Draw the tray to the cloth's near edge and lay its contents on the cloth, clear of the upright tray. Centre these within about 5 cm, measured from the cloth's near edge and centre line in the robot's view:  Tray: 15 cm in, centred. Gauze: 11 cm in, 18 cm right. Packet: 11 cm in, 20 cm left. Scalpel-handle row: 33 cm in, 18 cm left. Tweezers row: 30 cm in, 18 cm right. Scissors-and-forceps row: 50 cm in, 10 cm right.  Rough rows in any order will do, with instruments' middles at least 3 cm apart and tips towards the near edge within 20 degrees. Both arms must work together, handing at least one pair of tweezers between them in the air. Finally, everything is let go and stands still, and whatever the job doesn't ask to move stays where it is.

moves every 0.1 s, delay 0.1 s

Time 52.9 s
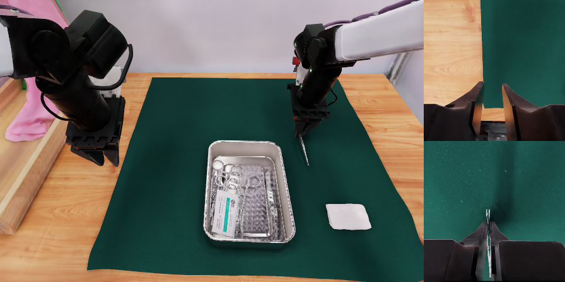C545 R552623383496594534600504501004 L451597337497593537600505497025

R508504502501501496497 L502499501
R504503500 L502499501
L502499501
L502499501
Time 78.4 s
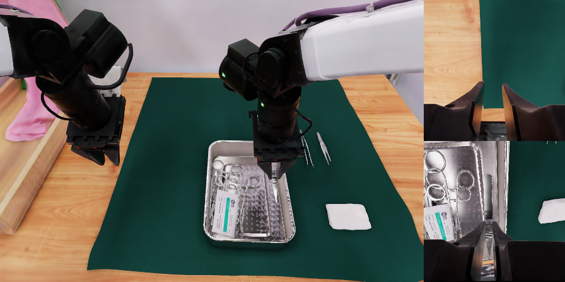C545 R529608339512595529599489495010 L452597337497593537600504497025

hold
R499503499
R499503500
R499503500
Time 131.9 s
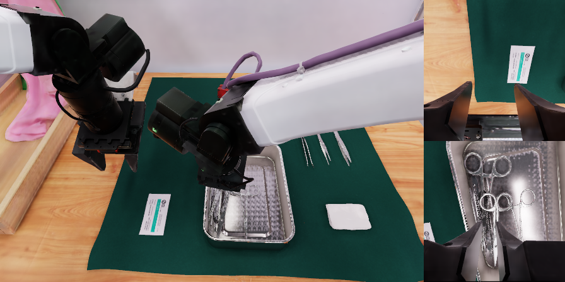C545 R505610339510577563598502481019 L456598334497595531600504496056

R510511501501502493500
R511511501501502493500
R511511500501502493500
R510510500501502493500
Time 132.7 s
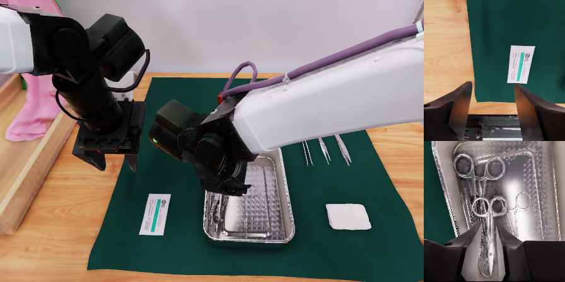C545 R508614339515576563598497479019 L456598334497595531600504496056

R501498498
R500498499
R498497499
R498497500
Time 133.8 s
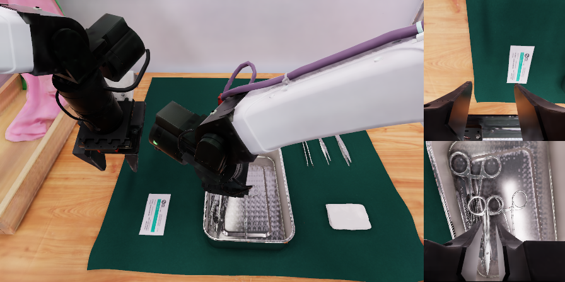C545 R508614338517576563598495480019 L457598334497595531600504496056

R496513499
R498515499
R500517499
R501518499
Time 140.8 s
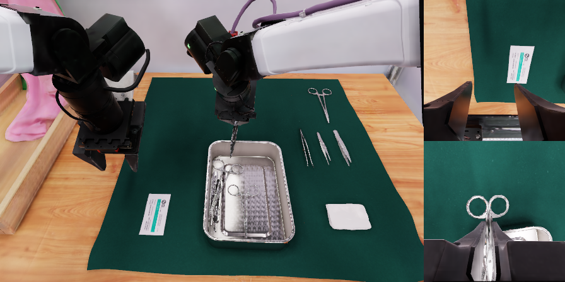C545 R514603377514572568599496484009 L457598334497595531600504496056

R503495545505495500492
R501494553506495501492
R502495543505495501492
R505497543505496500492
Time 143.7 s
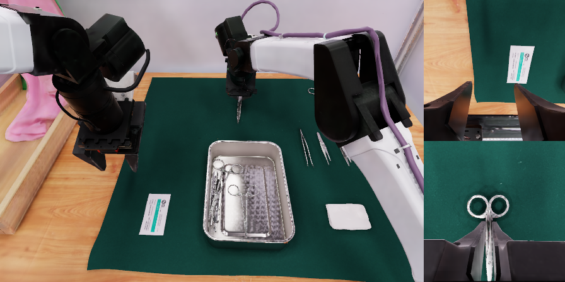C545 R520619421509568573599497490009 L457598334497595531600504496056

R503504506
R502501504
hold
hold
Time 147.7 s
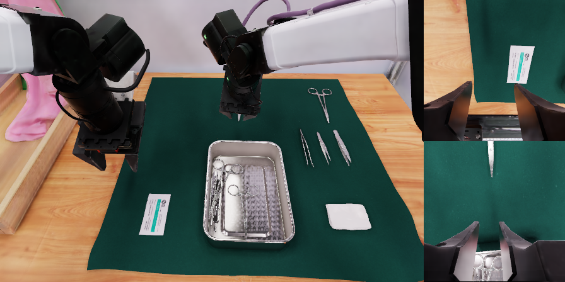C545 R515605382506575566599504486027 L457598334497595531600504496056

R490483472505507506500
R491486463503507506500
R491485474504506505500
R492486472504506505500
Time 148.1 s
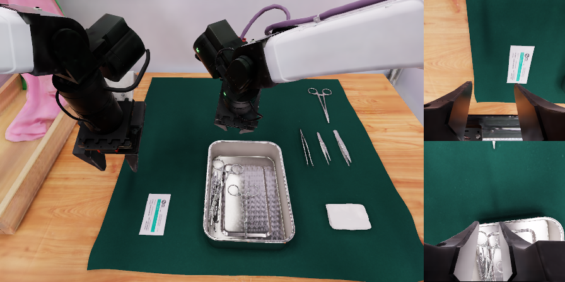C545 R511604370504575566598509484027 L457598334497595531600504496056

R495489469503507504500
R496492460501507504500
R492493459502507504500
R493495463502507504500
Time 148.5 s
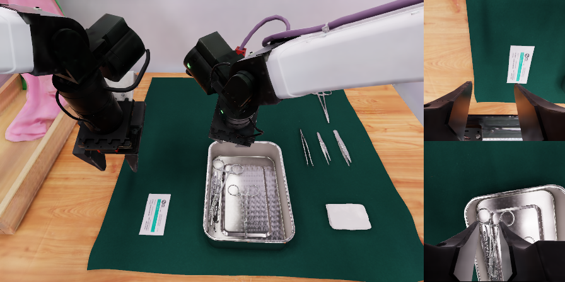C545 R509604359502576565598513482027 L457598334497595531600504496056

R498497475502507503500
R502505487502506501500
R504509497502506500500
R503511501503505500500
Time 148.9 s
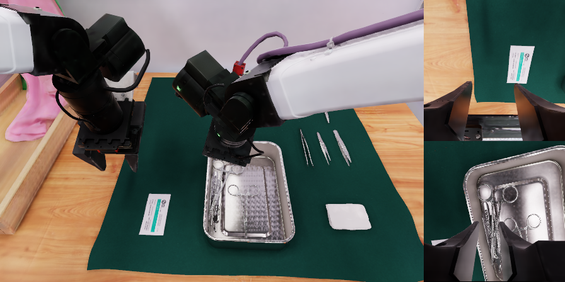C545 R507606350502577564597515479027 L457598334497595531600504496056

R499506504504504501500
R497506506504503501500
R497507506504503500500
R497509505503502499500
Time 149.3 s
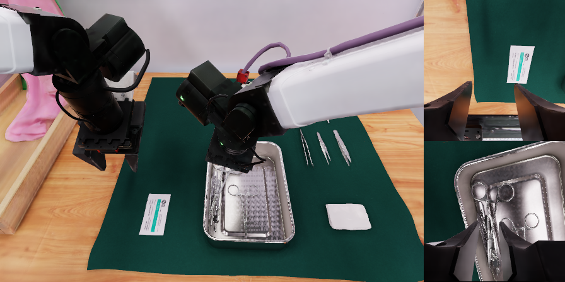C545 R508608349502576565596516478027 L457598334497595531600504496056

R498511504503502499500
R498513504502502498500
R498513504502502498500
R497511504502502498500
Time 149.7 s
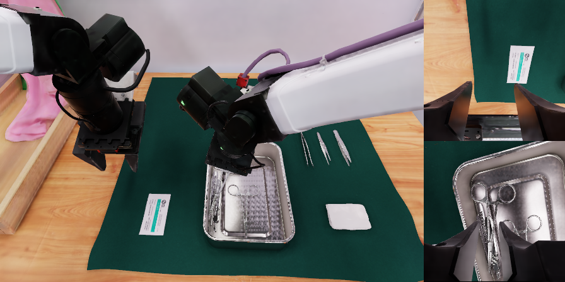C545 R508610349502576565596517478027 L457598334497595531600504496056

R498508503503502499500
R499506503503502499500
R499504503503502499500
R499501504503502499500
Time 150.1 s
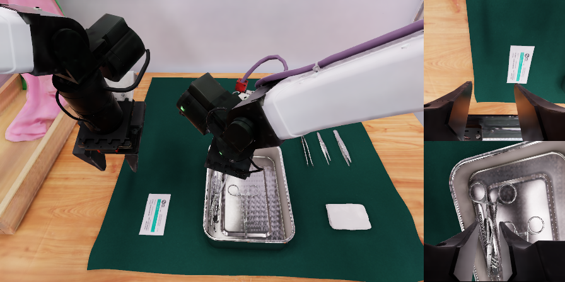C545 R507613349502576565596517478027 L457598334497595531600504496056

R499501504502502498500
R499501504502502498500
R499501503502502498500
R499500503
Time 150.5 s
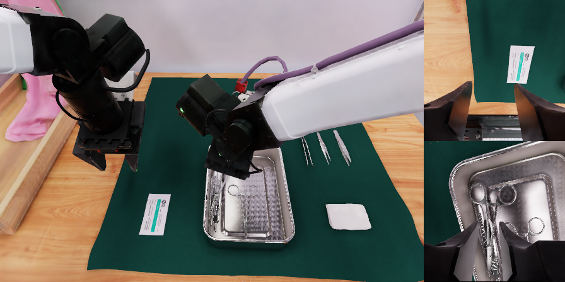C545 R507614349503575566596516477027 L457598334497595531600504496056

R498497503
R498496503
R498496503
R497497502
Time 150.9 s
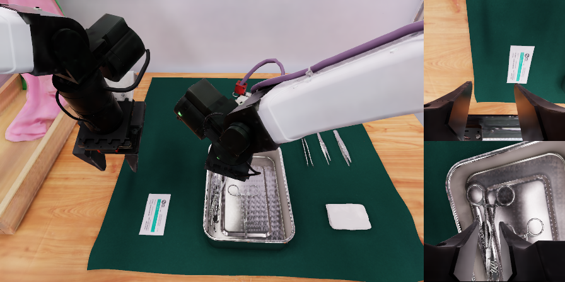C545 R508614350505575566596515476027 L457598334497595531600504496056

R498497502
hold
hold
hold
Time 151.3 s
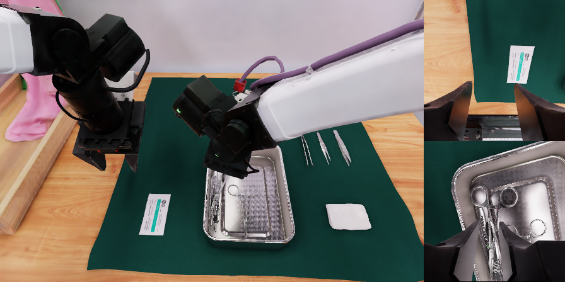C545 R507613350504574567596516476027 L457598334497595531600504496056

hold
R501505500
R500509501499500501500
R501513501
R500515502
R500513500
R501513498500499502500
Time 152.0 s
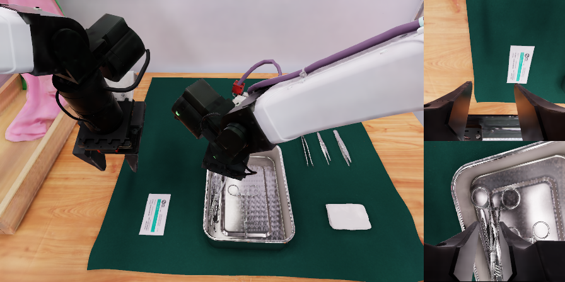C545 R506615351504574567596517476027 L457598334497595531600504496056

R503514497
R504515496
R504515496
R504515497
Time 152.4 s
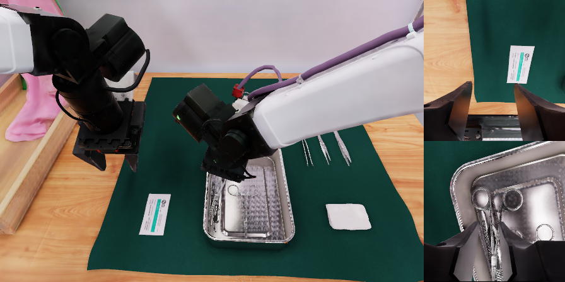C545 R506616351503573568595518476027 L457598334497595531600504496056

R504515496
R504514496
R504512496
R504511496
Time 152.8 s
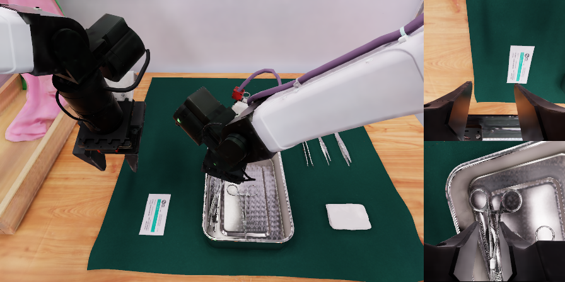C545 R506618352503573569595519476027 L457598334497595531600504496056

R504511495
R504509496
R502506497
R500502499
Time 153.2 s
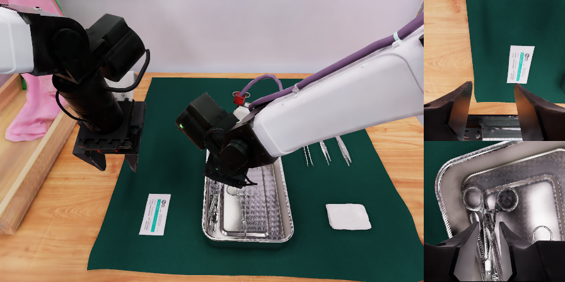C545 R507620351503573568595518476027 L457598334497595531600504496056

hold
hold
hold
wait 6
R501501499499500500473
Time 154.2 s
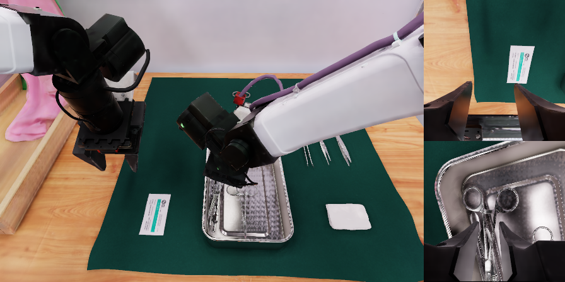C545 R506620351502574568596518477027 L457598334497595531600504496056

R501501499499500499473
R501500499500500499483
R501500500500501499485
R501499500500501499485
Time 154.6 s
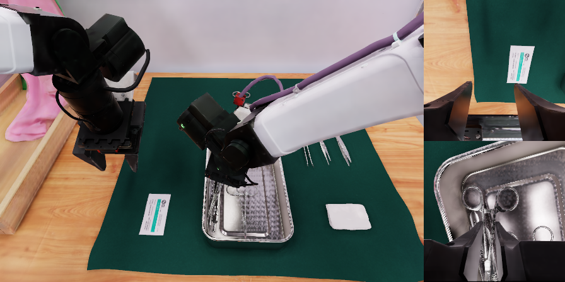C545 R506621350502574567596519477017 L457598334497595531600504496056

R501499500500500499485
R501497500
R501494500
R501489500
R501483500
R501471500
R500458501
R498443502
R495429505504501504490
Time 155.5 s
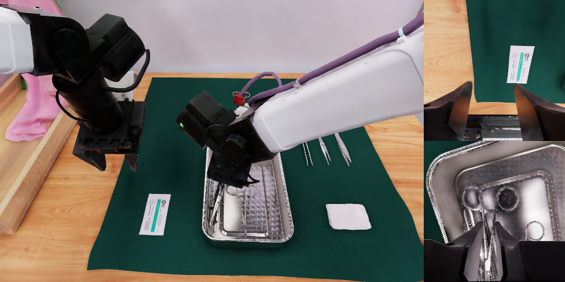C545 R508619349505577564596513477017 L457598334497595531600504496056

R495439506504501504490
R497457504504501503490
R500475502
R500484501
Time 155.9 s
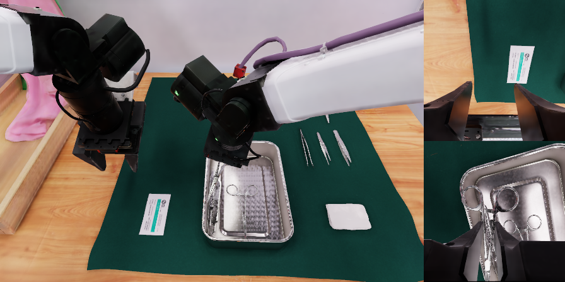C545 R507607350503576565596516477017 L457598334497595531600504496056

R498483503503501502490
R496481504504501503490
R496481505504501504490
R495482505504501504490
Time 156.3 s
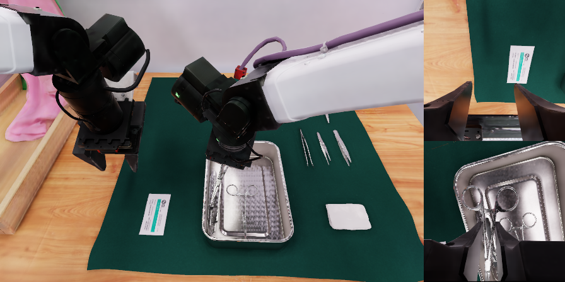C545 R508607349505577564596513477017 L457598334497595531600504496056

R497486505504501503490
R498493503
hold
R501502502
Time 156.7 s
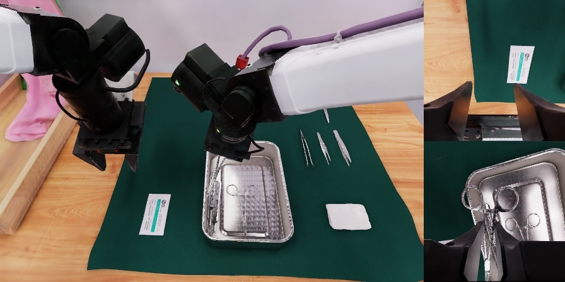C545 R506602350502575567596518477017 L457598334497595531600504496056

R502502502
R501502501
R500503501
R500502500
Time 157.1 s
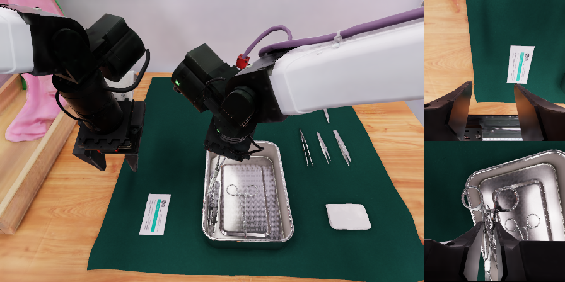C545 R507602351503574567596518476017 L457598334497595531600504496056

R500503500
R500503500
R500503500
R500503500
R508502512499499500490
R517502524499498500490
R523502534499497500490
R526503539499495500490
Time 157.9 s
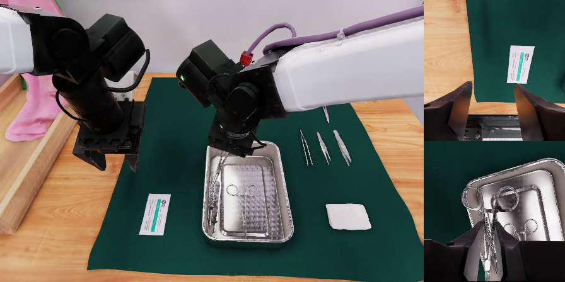C545 R508601353504574568595518475017 L457598334497595531600504496056

R522504537498492500490
R518504535498490500490
R516505536498489500490
R515503538498489501490
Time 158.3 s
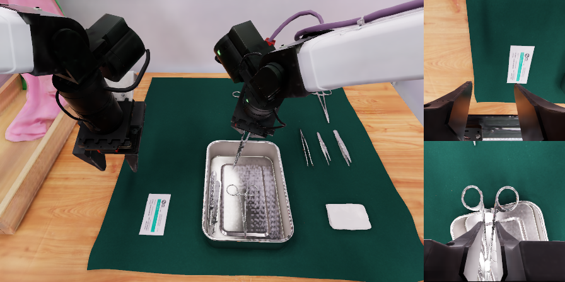C545 R520601365506573568595517473017 L457598334497595531600504496056

R514500540499489502490
R514499541499490502490
R514499540499490502490
R514500540500489502490
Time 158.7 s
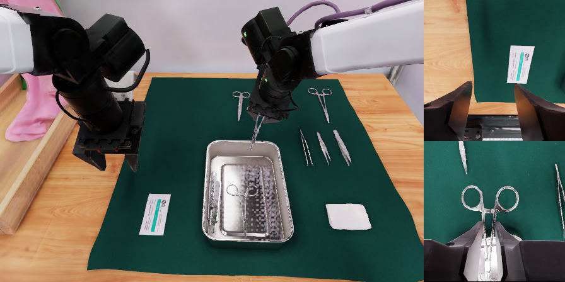C545 R528602377504574567596517476017 L457598334497595531600504496056

R515500539500489502490
R516500539500489502490
R515500540500489502490
R515500541500489502490
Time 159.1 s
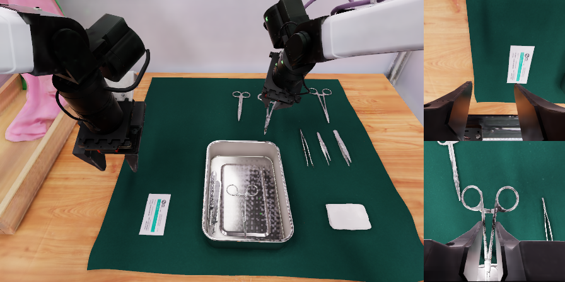C545 R537602390502574567596517479017 L457598334497595531600504496056

R516501540499489502490
R517502537498490502490
R519505535497490501490
R519508532497490501490
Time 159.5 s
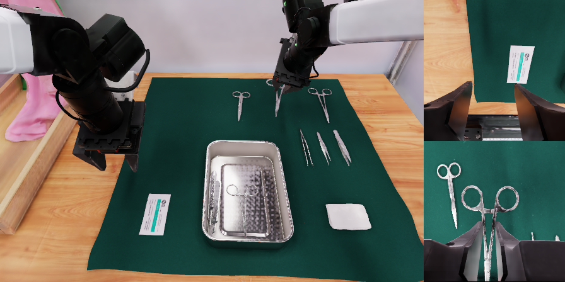C545 R544601405499573568597518482017 L457598334497595531600504496056

R517511530497490501490
R516518527496490501490
R516523527496491501490
R511523522496491502490
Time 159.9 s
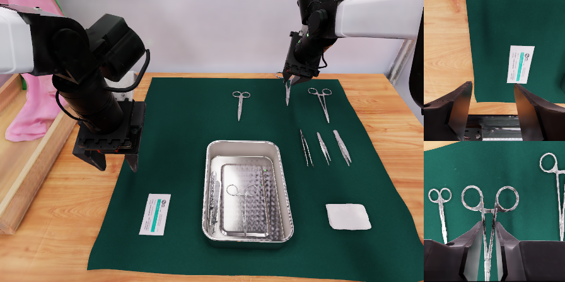C545 R552603416498573568597518484017 L457598334497595531600504496056

R510527519497492502490
R508527516497493502490
R506525516498493502490
R502518512499493502490
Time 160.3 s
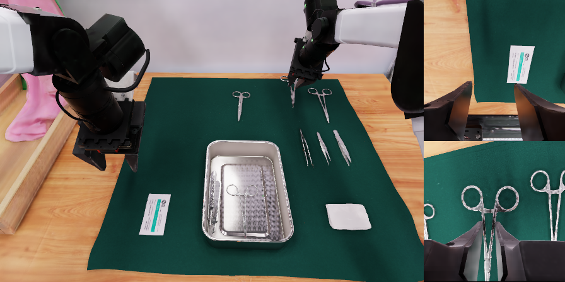C545 R557611423497574567597517485017 L457598334497595531600504496056

R501516509499494502490
R500513507499494502490
R500512509500494503490
R500513508500494503490
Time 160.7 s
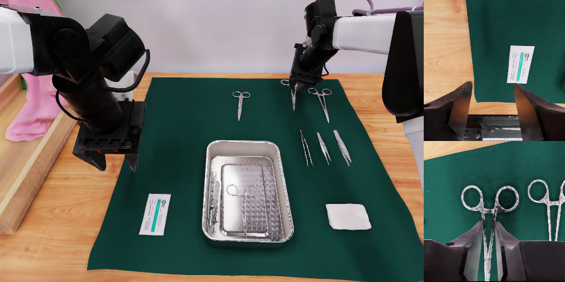C545 R559615425497575566598517486017 L457598334497595531600504496056

R501513507500495503490
R500511507500495502490
R498508507501495502490
R496508506501494503490
